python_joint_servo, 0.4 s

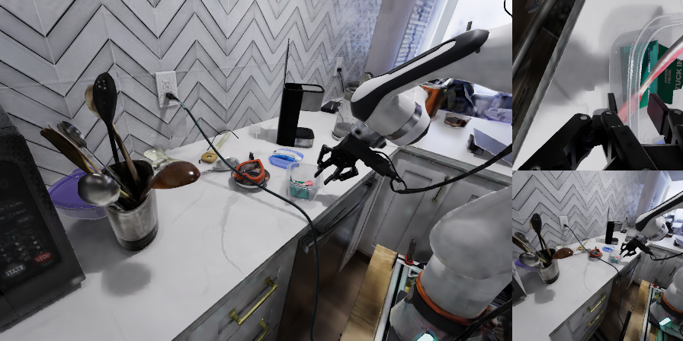R joints -27 -30 -7 -164 39 144 5, 362 -166 64, 44 21 -88, 82 31 48, 36. Camera 167 512 476, 47 -72 -52, -81 -58 7
arm.servo_j([-0.475, -0.528, -0.125, -2.862, 0.678, 2.522, 0.080])
arm.gripper.move(0.036)

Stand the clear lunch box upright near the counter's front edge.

arm.servo_j([-0.471, -0.502, -0.132, -2.837, 0.687, 2.521, 0.070])
